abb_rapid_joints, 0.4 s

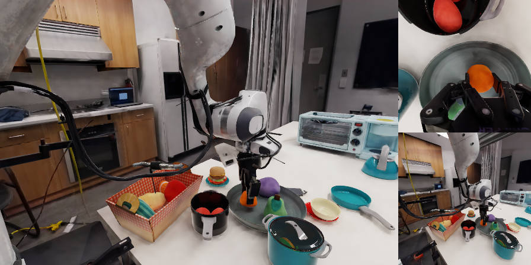R joints -6 36 8 -115 -9 150 43, 593 33 50, -1 1 -100, 56 83 0, 47. Camera 117 -318 433, 60 75 -26, 78 -63 -3
MoveAbsJ [-5.8,35.7,8.4,-115.5,-9.5,150.4,43.3], vmax, fine, tool0;
g_MoveTo 46.8;

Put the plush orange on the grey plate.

MoveAbsJ [-5.4,36.8,8.0,-114.4,-9.3,150.8,43.0], vmax, fine, tool0;
g_MoveTo 6.8;
